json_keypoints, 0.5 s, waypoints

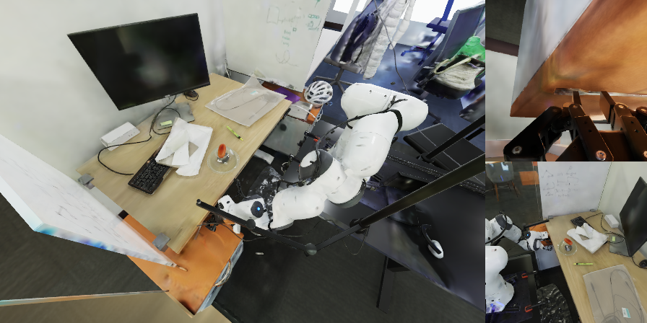R 437 565 -136, 67 35 -65, -46 89 2, 31. Camera 119 695 801, 31 -48 -82, -83 -55 0
{"arm": {"points": [356.8, 522.5, -57.5, 448.8, 542.1, -136.2, 425.5, 587.7, -135.5]}}

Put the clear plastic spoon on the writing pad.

{"arm": {"points": [357.0, 520.9, -57.3, 448.5, 539.0, -137.0, 425.4, 584.2, -137.1]}}
